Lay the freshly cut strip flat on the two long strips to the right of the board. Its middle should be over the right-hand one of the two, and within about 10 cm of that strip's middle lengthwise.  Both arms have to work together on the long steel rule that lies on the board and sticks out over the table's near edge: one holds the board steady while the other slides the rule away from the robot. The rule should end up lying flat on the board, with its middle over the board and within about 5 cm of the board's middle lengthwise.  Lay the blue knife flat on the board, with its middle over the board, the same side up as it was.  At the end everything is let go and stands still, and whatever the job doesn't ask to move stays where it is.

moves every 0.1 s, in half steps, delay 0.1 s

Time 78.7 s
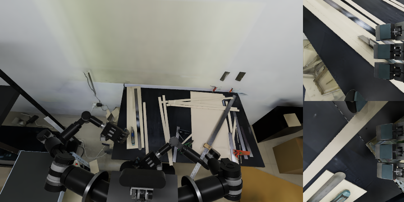C558 R493828314493588547600505504043e598793308 L432812365496587550599498511042e339763332

R498520498
R500526498
R500516498
R500512498
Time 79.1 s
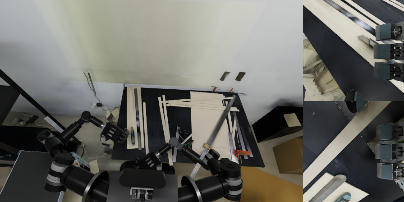C558 R493831314493588547600505504043e598793308 L432812365496587550599498511042e339763332

R500514500
R500510500
R500504500
R500502500500500500490
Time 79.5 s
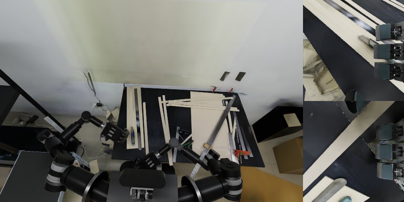C558 R493833314493588547600505504043e598794307 L432812365496587550599498511042e339763332

R500502500500500500490
hold
hold
hold
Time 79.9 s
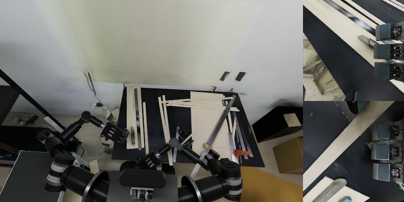C558 R493833314493588547600505504032e598794307 L432812365496587550599498511042e339763332

hold
hold
R500500500500500500492
R500500500500500500492
hold
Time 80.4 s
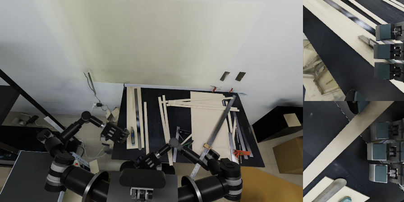C558 R493833314493588547600505504024e598794307 L432812365496587550599498511042e339763332

hold
hold
hold
R500500500500500500496
